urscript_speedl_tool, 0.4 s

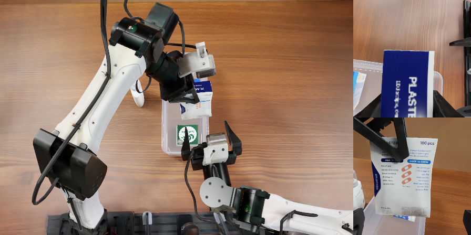R 72 702 194, -15 13 98, 99 -7 16, 94. L 39 668 274, 61 78 -16, 10 -27 -96, 39. Camera 911, 0 95 30, 100 0 0

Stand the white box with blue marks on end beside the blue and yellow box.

speedl(in_tool([0.008, 0.146, -0.006, -0.02, -0.19, 0.00]), a=5) # right
rq_move(0) # right
speedl(in_tool([-0.019, -0.023, 0.003, 0.12, -0.01, 0.21]), a=5) # left
rq_move(161) # left
